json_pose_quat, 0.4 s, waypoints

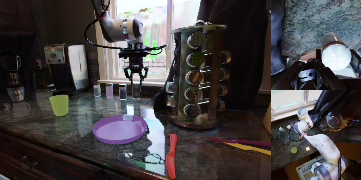R 673 -71 102, -1 -2 -100, -16 99 -2, 45. Camera -36 -393 252, 88 41 -23, 42 -91 -3
{"arm": {"position": [0.673, -0.071, 0.102], "rotation": [0.006, 0.079, -0.997, 0.008], "gripper": 0.045}}

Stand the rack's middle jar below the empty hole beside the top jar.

{"arm": {"position": [0.683, -0.071, 0.085], "rotation": [0.001, 0.070, -0.998, -0.001], "gripper": 0.005}}
